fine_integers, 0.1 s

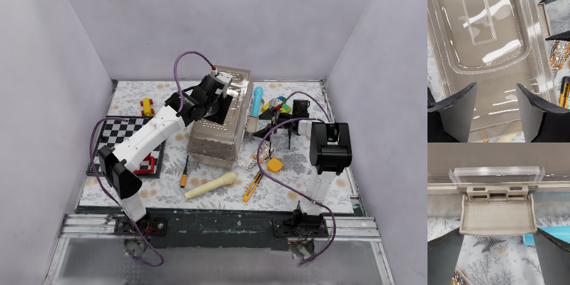R 416 -165 86, 24 95 -20, 97 -25 -1, 89. L 343 10 263, 65 -32 -69, -44 -90 -1, 53. Camera -190 -3 947, 52 3 -86, 1 -100 -2
41562,-16545,8555,-15611,-11997,-12569,8868,34341,1016,26317,26661,-6298,11480,5254

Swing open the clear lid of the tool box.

41543,-16545,8575,-15611,-11997,-12569,7744,38823,276,26736,26933,-4745,12247,5286
